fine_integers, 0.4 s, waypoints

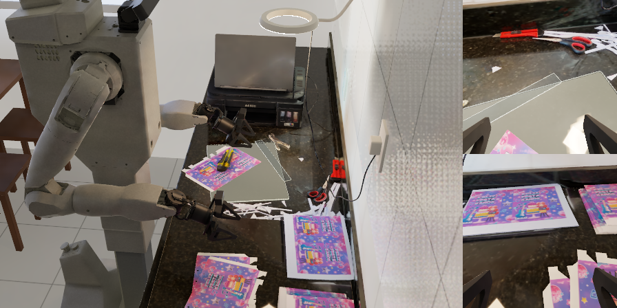R 439 -254 118, 93 -2 -36, -3 -100 -2, 89. L 451 271 115, 88 -6 -48, -10 -99 -5, 83. Camera 561 -1537 1282, -9 82 -56, 99 10 0
43934,-25387,11790,25928,-603,17718,8891,45097,27087,11461,26894,-1714,16002,8303

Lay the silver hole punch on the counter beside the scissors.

43813,-25610,11712,25928,-603,17718,8891,47980,34856,9846,27819,-5580,12883,6745
